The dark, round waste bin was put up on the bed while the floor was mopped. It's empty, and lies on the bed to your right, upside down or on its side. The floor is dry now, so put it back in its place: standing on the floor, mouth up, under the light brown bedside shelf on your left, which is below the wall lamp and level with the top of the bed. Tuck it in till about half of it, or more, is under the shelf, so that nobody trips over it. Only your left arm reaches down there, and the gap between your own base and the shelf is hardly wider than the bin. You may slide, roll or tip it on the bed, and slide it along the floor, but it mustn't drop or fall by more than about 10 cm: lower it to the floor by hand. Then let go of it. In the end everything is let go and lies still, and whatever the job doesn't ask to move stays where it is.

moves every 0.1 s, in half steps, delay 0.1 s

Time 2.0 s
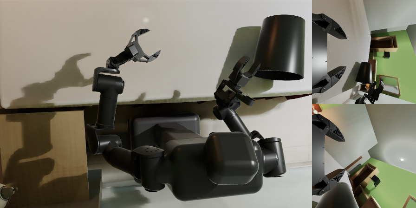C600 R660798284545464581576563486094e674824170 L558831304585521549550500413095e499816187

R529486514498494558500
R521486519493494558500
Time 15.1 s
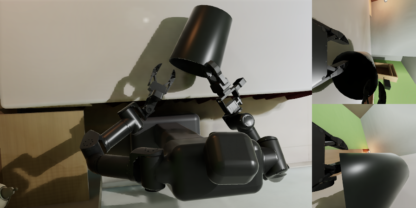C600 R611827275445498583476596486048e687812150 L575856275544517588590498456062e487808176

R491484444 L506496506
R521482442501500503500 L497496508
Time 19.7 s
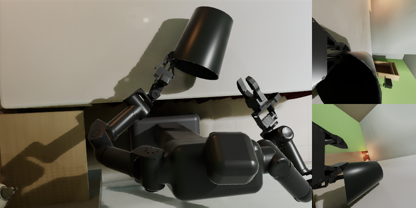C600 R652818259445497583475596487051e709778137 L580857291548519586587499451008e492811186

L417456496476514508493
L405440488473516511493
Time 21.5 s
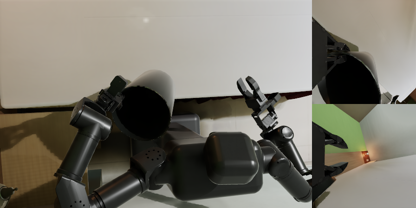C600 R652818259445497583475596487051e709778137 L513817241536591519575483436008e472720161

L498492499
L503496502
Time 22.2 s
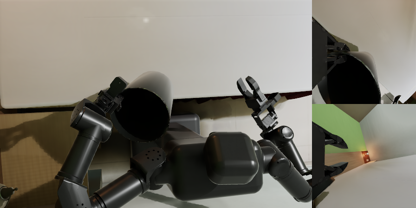C600 R652818259445497583475596487051e709778137 L512816241535592518574484435008e473719160

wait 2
L490498479494504501493
L480498458491508503493
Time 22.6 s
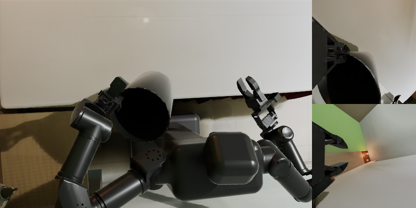C600 R652818259445497583475596487051e709778137 L512815240536592517574484434008e473718160

L467506430483516508493
L463512411477522509493
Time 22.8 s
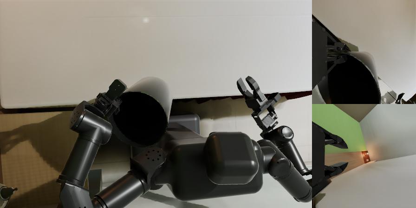C600 R652818259445497583475596487051e709778137 L509815235534593512571482432008e475716158

L469534398470526509493
L477554394468530508493
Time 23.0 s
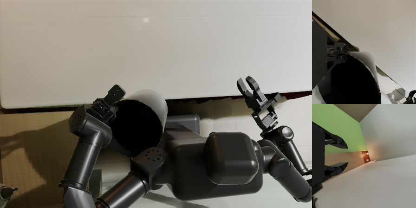C600 R652818259445497583475596487051e709778137 L505817226532595501565479427008e477713156

L494584403469538504493
L506602418471542500493
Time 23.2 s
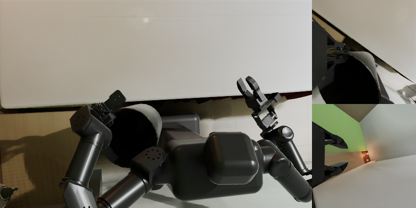C600 R652818259445497583475596487051e709778137 L503825215527595485553473420008e475714161

L519614431474542500493
L523620436477542499493
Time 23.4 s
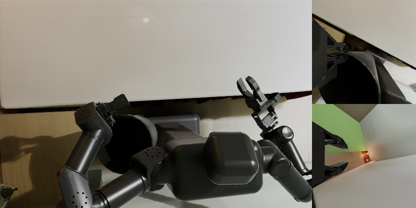C600 R652818259445497583475596487051e709778137 L504833210524594476544468416008e472718166

L521620442480538501493
L519618443481532504493
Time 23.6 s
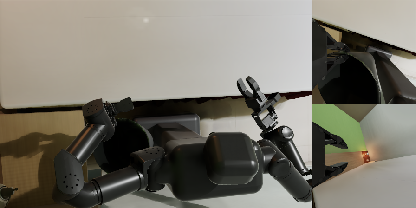C600 R652818259445497583475596487051e709778137 L506848205518592465528462412008e467731176

L512612446486524507493
L509606446486518510493
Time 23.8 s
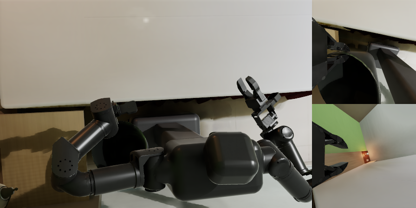C600 R652818259445497583475596487051e709778137 L507857202512591462521460411008e464742179

L503598445487510516493
L505596441489502517493
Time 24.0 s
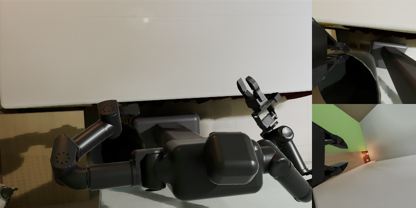C600 R652818259445497583475596487051e709778137 L506870198503591458518458411008e464761177

L505598438488498518493
L504602436486494522493
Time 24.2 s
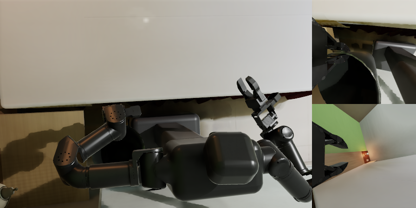C600 R652818259445497583475596487051e709778137 L506880194496590456521457412008e467776173

L503608437485494526493
L499612444489498531493
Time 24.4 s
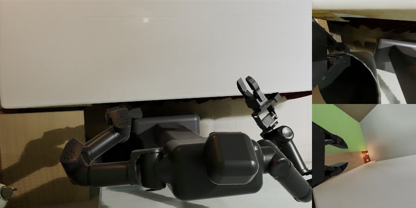C600 R652818259445497583475596487051e709778137 L506888189491588453525456414008e471786171

L492618450495504533493
L487620458502510533493
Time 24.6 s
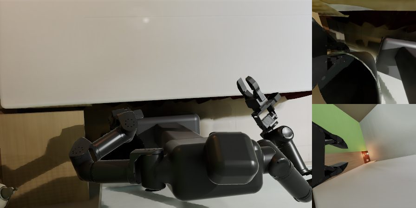C600 R652818259445497583475596487051e709778137 L506900185482585451530457415009e478797171

L484622473510520528493
L488622478513528523493
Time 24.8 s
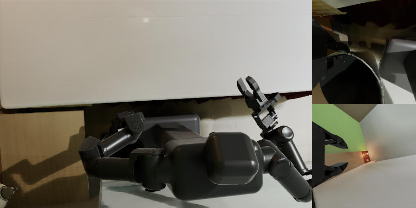C600 R652818259445497583475596487051e709778137 L504915182467584457529465411009e487808171

L487614472513540513493
L486610462511552505493
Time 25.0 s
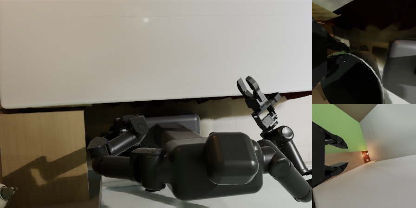C600 R652818259445497583475596487051e709778137 L504925183460585465522471407009e493813170

L480596451505556496493e533518457
L476584453503558492493e517506463
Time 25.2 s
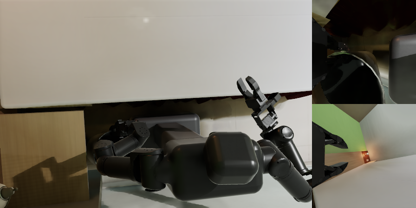C600 R652818259445497583475596487051e709778137 L503936181455586478502476403009e498816168

L472574462500556488493
L477568470497556483493
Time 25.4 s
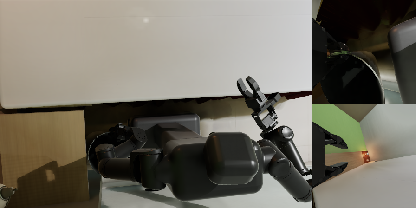C600 R652818259445497583475596487051e709778137 L501945179455589489481479404009e499817165

L477564473492556483493
L470560480493558486493
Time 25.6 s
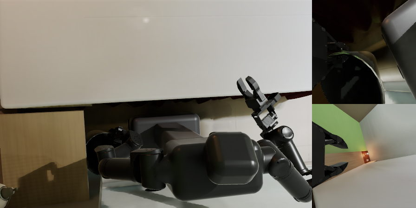C600 R652818259445497583475596487051e709778137 L501952176461592496461479410009e500817165

L466556487493558486493
L468552484489558483493
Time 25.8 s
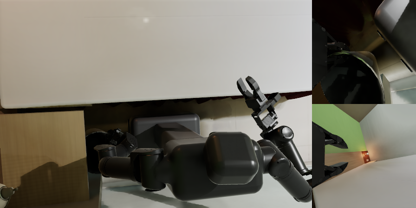C600 R652818259445497583475596487051e709778137 L499958175467594502442481421009e501818166

L459544485489554488493
L456538490491552489493
